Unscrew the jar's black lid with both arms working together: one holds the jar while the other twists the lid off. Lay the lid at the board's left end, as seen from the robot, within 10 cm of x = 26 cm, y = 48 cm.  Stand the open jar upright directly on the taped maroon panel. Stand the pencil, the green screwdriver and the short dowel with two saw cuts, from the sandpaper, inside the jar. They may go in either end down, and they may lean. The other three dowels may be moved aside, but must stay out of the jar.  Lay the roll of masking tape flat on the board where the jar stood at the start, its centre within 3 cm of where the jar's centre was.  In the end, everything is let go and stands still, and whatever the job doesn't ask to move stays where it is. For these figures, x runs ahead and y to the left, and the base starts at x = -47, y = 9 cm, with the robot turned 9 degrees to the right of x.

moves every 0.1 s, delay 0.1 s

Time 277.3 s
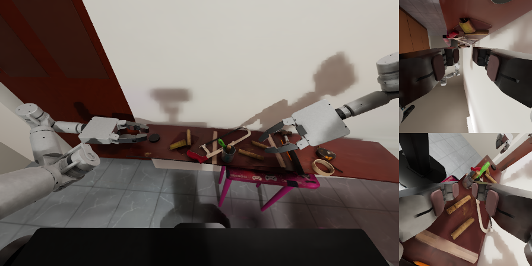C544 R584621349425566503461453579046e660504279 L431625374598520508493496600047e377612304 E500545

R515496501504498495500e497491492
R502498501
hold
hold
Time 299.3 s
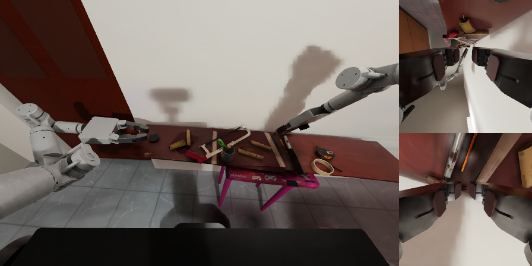C544 R632646396486590540404498471031e639495287 L431625374598520508493496600045e377612304 E500545

hold
hold
L500500500500500500506
hold
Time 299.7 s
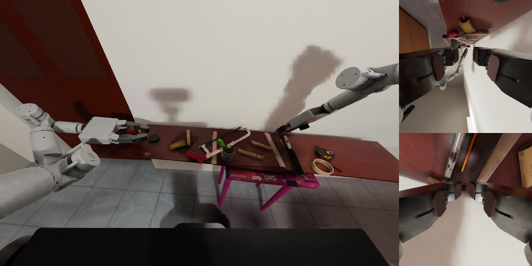C544 R632646396486590540404498471028e639495287 L431625374598520508493496600047e377612304 E500545

hold
L500500500500500500506
hold
hold
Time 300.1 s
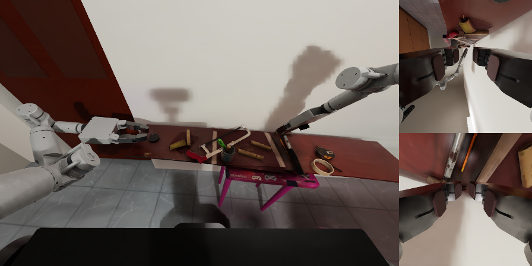C544 R632646396486590540404498471030e639495287 L431625374598520508493496600044e377612304 E500545

L500500500500500500506
hold
hold
L500500500500500500505
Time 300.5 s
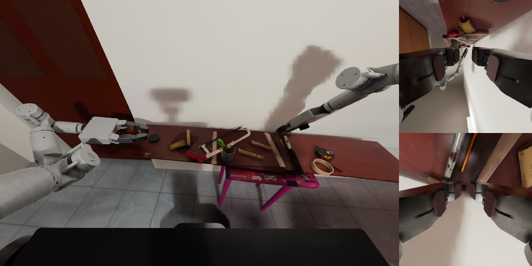C544 R632646396486590540404498471028e639495287 L431625374598520508493496600045e377612304 E500545

hold
hold
L500500500500500500505
hold
